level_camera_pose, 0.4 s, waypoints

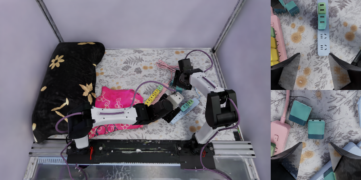R 266 876 541, 11 88 46, 97 1 -25, 57. L 168 801 354, 67 52 52, 60 2 -80, 61. Camera 952, -2 86 51, 100 2 0
R566719385511588546597501475057 L542700339567552552560502420061

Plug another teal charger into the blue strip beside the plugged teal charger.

R567718386512588546596500474058 L542698339568551553561501421062
